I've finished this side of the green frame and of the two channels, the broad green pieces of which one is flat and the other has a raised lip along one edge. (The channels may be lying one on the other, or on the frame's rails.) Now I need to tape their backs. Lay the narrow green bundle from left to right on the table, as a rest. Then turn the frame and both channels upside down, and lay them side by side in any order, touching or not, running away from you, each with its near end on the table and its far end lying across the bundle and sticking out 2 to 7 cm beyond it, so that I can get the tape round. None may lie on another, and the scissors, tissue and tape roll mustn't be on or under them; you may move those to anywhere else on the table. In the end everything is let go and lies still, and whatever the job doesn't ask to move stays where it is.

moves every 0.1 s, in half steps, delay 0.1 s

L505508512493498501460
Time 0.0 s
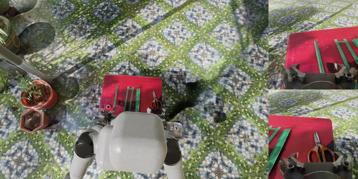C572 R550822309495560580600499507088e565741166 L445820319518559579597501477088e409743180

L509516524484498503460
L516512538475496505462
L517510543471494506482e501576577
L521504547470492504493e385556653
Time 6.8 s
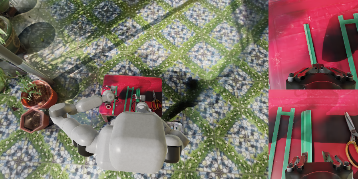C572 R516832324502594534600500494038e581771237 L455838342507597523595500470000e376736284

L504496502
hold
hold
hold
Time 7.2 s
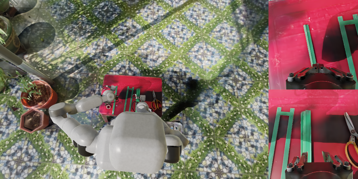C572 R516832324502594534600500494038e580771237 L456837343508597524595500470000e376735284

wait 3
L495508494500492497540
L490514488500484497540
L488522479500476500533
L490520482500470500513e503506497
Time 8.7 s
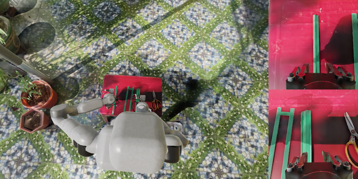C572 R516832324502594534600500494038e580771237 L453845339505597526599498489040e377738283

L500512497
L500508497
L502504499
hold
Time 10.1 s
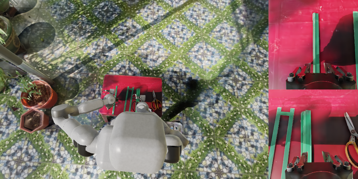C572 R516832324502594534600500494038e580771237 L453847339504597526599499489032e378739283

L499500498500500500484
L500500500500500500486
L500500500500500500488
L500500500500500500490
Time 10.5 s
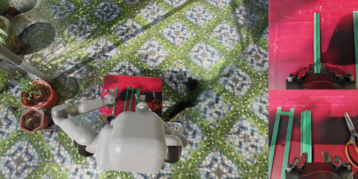C572 R516832324502594534600500494038e580771237 L453847339504597526599499489015e378739283

L500500500500500500495
L500500500500500500495
L500500500500500500494
hold
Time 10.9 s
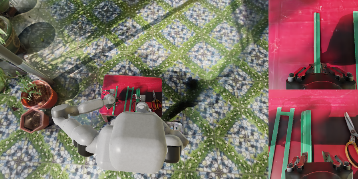C572 R516832324502594534600500494038e580771237 L453847339504597526599499489014e378739283

hold
hold
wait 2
R491504508494500499500 L500482500500500500487
R483508517490502498500 L500466500
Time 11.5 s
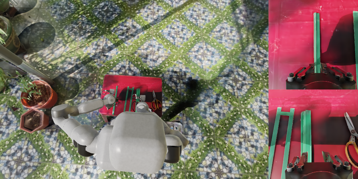C572 R516833324502594533600500494038e580771239 L453847338504597525599499489014e377738283

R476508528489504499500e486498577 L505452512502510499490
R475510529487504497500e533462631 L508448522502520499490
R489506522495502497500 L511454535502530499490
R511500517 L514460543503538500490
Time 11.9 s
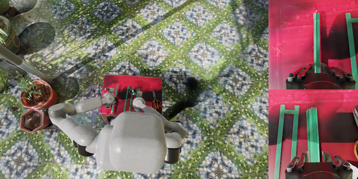C572 R510834328502597525600500491038e580769253 L454839340507597524598498479014e375734284

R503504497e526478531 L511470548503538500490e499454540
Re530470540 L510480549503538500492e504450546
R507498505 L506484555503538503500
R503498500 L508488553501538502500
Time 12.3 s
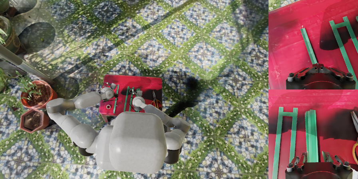C572 R511834329503597526600499492038e584765260 L458834348514596522588498452000e375727291

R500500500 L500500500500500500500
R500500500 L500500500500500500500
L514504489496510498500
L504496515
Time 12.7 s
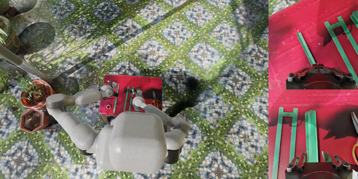C572 R511834329504597526600499492038e584765261 L459834349517597520583497444000e376721296

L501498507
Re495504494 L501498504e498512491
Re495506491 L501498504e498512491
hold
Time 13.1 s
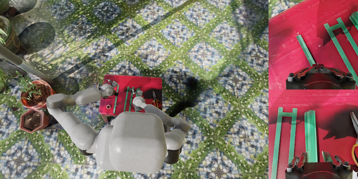C572 R511834329504597526600498492038e585764261 L460834351517596520582497443000e377721296

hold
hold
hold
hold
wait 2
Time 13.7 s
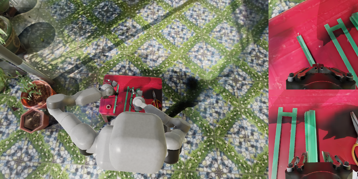C572 R511834329504597526600499492038e584765260 L460834351517596520583497444000e377722296

L495506491500492500529
L492512481500484500529
L493516470500474500524
L491518471500466500507e503498503
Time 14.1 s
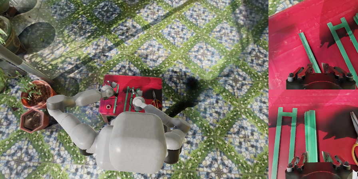C572 R511834329504597526600499492038e584765260 L458835349515596522587498451026e376723295

L493520470498462501500e506500508
L491520474500464503500
L500522474500468500500
L500526474497470500500
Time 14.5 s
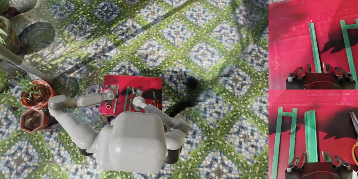C572 R511834329504597526600499492038e584765260 L455839345507596526597499476029e377725295

L503516485497482500500
L502516493500494500500
L499518498
L499520496
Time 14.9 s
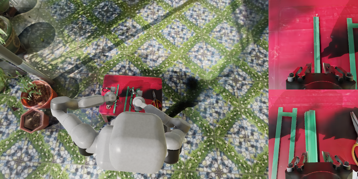C572 R511834329504597526600499492038e584765260 L455843342504597526599499487029e379729294

L501516494499498498500
L501514494
L502516496
L500518497
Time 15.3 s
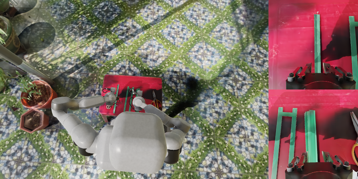C572 R511834329504597526600499492038e584765260 L455845342504597526599499488029e379730294

L500518497
L500510497
L502504496
L502504496
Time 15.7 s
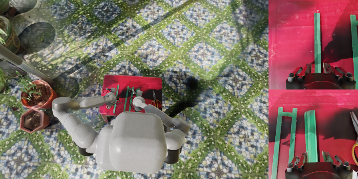C572 R511834329504597526600499492038e584765260 L455847342504596526599499488029e380731294

L502504496
L502504496
L501504494
L499504496
L499504496
L499504496
L499504496
L499504496
L499504496
L499504496
L499502496498500501494
L499502496498500501494
L499502496500500500488
L497502497500500500488
L497500497498500501489
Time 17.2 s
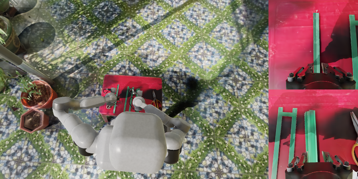C572 R511834329504597526600499492038e584765260 L456848342505596526599499488019e380731294

L496500498498500501494
hold
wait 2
L505496519500500500506
L512494539
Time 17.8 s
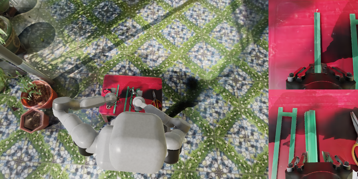C572 R511834329504597526600499492038e584765260 L456848342504597525599499487015e381731295

L518494563
L523494572
L521494563504502499500
L516494551504504499500
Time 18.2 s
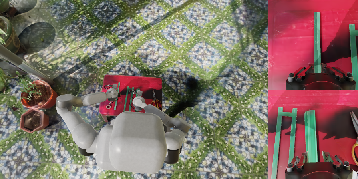C572 R511834329504597526600499492038e584765260 L457847350504597524599500487015e385732298

L500500500500500500500
L500500500500500500500
L495504488
L501498494
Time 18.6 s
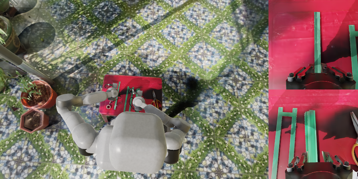C572 R511834329504597526600499492038e584765260 L458848351504597524599500486015e385732299

L502498496
hold
hold
L503484500
L503468500
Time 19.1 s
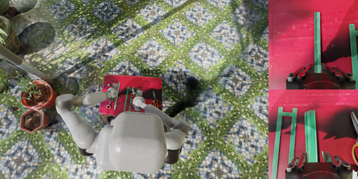C572 R511834329504597526600499492038e584765260 L457847350504597524599500486015e385731299

L508466519
L518470540
L517482546502506499500
L515490540502512499500
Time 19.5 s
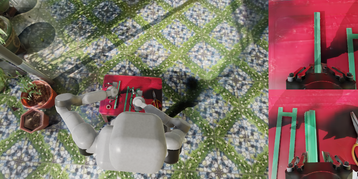C572 R511834329504597526600499492038e584765260 L459843352504597523599500485015e385730300

L511494538503524500500
L512494534503534500500
L510496534502536499500e510462531
L510496534502536499500e515454537
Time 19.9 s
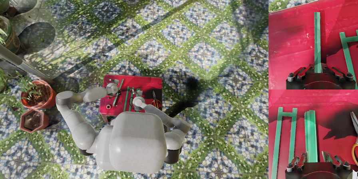C572 R511834329504597526600499492038e584765260 L461843358509597522594499466015e386727303

L505494537501538502500
L507494536501538502500
L507494536501536502500
L507496533501536502500e530452540
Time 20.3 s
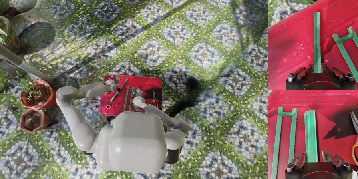C572 R511834329504597526600499492038e584765260 L463842364515597519581499442015e389720309

L508496535503538500500e537446545
L503494539504540502500
L502496537501538502500
L508496535501536502500
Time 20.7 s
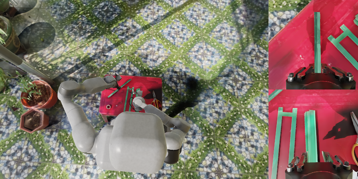C572 R511834329504597526600499492038e584765260 L465843369520597514562499421015e396712316

L507494536501536502500e551458536
L508494535503538500500e555458538
L502494540504538502500
L502496537501538502500
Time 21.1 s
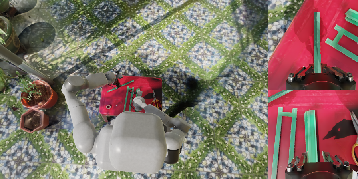C572 R511834329504597526600499492038e584765260 L468842374523597508538499408015e405706322

L507496536501538502500
L506496539503536503500
L507498536501536502500
L507500536503536500500
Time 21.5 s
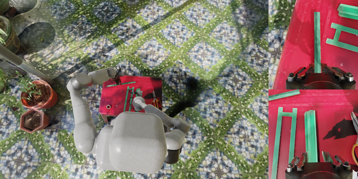C572 R511834329504597526600499492038e584765260 L470843380524597501512499401015e413705326

L500500526503522500500
L500508513501514502500
L503510510500514500500
L506512511500514500500
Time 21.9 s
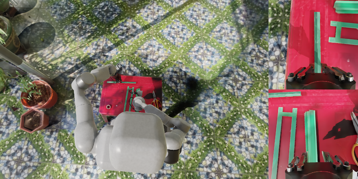C572 R511834329504597526600499492038e584765260 L470843384524597499496500400015e419707328

L502506509500508500500
L502508506
L503512503
L503514500e499522496
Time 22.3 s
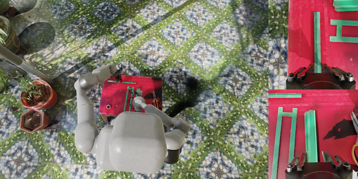C572 R511834329504597526600499492038e584765260 L471845385524597498491500400015e422709328

L503510497e495518494
L506502501
L504496502
L503496503
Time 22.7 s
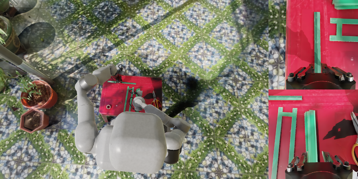C572 R511834329504597526600499492038e584765260 L471847385524597497491500400015e422712327

L503496503
L504496502
L503498503
hold
hold
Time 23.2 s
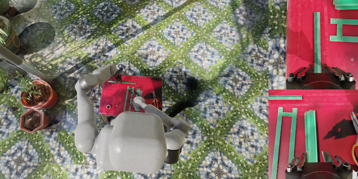C572 R511834329504597526600499492038e584765260 L471847385524597497491500400015e422712327

hold
hold
R499512498 L502500499500500500540
R497526500 L502500499500500500540
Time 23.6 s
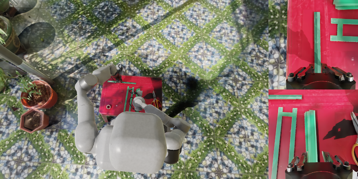C572 R511835329504597526600499492038e584765260 L471847385524597497491500400019e422712327

R496544495498498501500e515484521 L502482499500500500530
R498552494e519478529 L502466499500500500511
R511544501 L497450500496492501500
R508536501 L495446494490484500500
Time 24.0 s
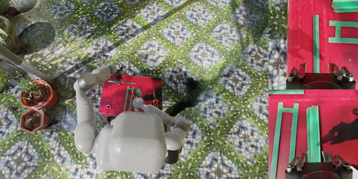C572 R510842328502597526600500493038e586763263 L471843385524597497492499400053e420709327

R506530501 L494446487483476498500
R503528497e508486522 L492450481479470499500
R500518497e510482528 L488454476477468498500e465490490
R508504504 L488458473478468495500e460492489
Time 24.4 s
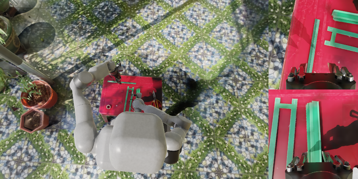C572 R510848328502597525600500493038e586762264 L469833381525596488509486401054e416704327

R505500503 L493476485486480496500
R504502499 L493482482490484498500
R504502499e508486516 L493478479489482496500
R503502500e509484521 L489478481489482496500
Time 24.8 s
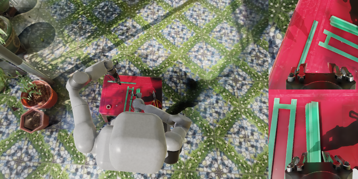C572 R510848328502597525600499492038e587761267 L468828377530594482524475406054e411703326

R504500505 L493484488492488496500
L497488487493492498500
L495490488496494498500e494482499
L495490488496494498500e494478499
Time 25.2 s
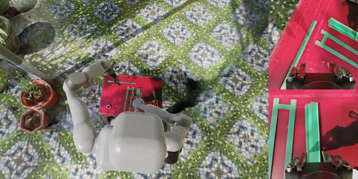C572 R510848329503597526600499493038e588759269 L467826374533592480531469410054e407701324

Re506486516 L487492490497494500500
Re507486518 L488492489497494500500
L490492488497494500500
L494494492e501486502
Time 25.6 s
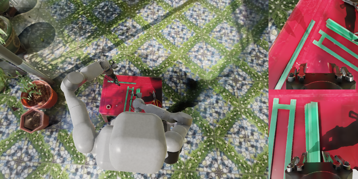C572 R511848329503597526600499493038e588758270 L465824371535591479534467412054e406699324

L496498498e505488503
L493502501
L497502500
hold
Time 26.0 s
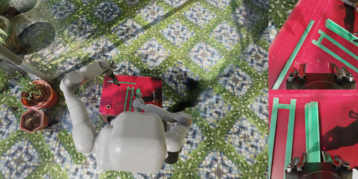C572 R510848328503597525600499493038e588758271 L465823371536591479535466413054e405697324

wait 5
R500502500
hold
hold
hold
hold
R500500500500500500494
R500500500500500500494
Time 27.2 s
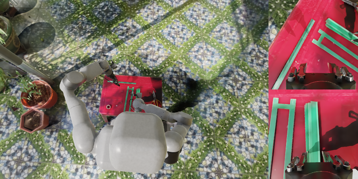C572 R511848328503597525600499492037e588757271 L465823371535591479535466413054e405697324

R500500500500500500488
R500500500500500500488
R500500500500500500488
R500500500500500500491
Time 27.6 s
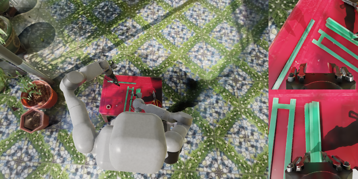C572 R511848328503597525600499492024e588757271 L465823371535591479535466413054e405697324

R500500500500500500494
R500500500500500500494
R500500500500500500494
R500500500500500500504
hold
hold
hold
R500502500
R500504500
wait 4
R502488499 L508494491493496498500
R502472499 L515486480487490497500
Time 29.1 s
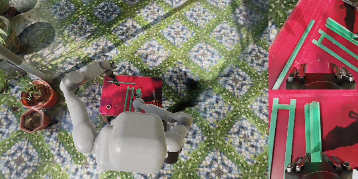C572 R511848328503597525600499492022e589757271 L465823370536591478535465413054e405697324

R497460500500500510500 L518484475481482493500
R494458505502500522500 L523482471476476486500
R498460504504500530500 L517484473474474485500e496504498
R497460500504500536500 L517484473477474485500e496500498
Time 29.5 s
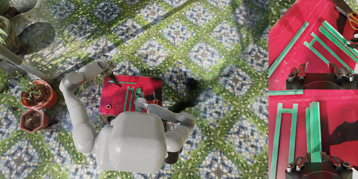C572 R510842329493596526599509492022e595754268 L469820365546584471543451425054e404698323

R500462497502500540500 L511488473479476487500
R498462501502500540500 L514484470477474485500
R501464502503500539500 L517486468476474481500
R498464501503500539500 L521484469478474479500e484508490
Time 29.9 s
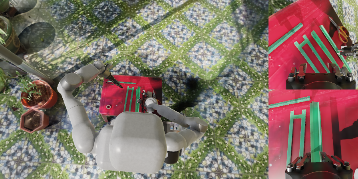C572 R509834329466590528592537493022e608746258 L473816360560573468549435442054e401699322

R500464500503500539500 L521484469478474479500e485502492
R503464503503502539500 L514488467479476481500
R505468503502502537500 L516486469482476478500
R504468505501500538500 L522488467482476476500
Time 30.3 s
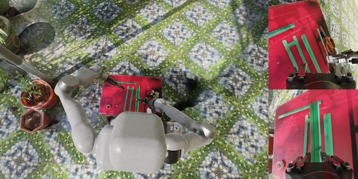C572 R508826330442575531578563495022e615738250 L477813355576559472547421462054e396701319

R504468505502500540500 L527484470482476476500e479514484
R508472506502502537500 L525486471482474476500e480512485
R507474505502502537500 L522488467485476476500
R504470507502502537500 L522490467487476475500
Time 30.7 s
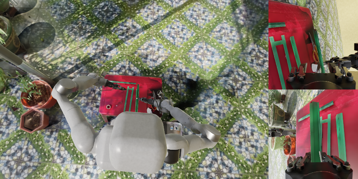C572 R507818331422554532556583497022e618736246 L482809350589541481538410479054e391705315

R505472506502502537500 L529488469487474472500
R501470507503502539500 L531486472487474472500
R495474507503500539500 L530488473488476473500
R492474506501500538500e481524518 L533488478491476471500
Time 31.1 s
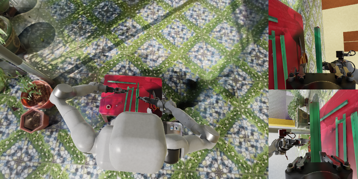C572 R506810332410529533530595499022e616738245 L487807345597523496523403493054e386712309

R486478509502502537500e476528525 L536490481493474470500
R481480508504500536500 L536496481493474472500
R474490506501500523500 L536498483493482479500
R477500506498500510500 L535498486497492487500
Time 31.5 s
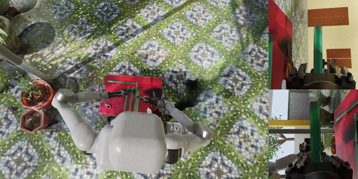C572 R503804333406504534504600501022e612744248 L494806342599505513505400499054e385721305

R478496502 L527494495501496492500
R486496501 L522496498
R493498501e503492516 L519498497
R496498501e504490517 L519498497
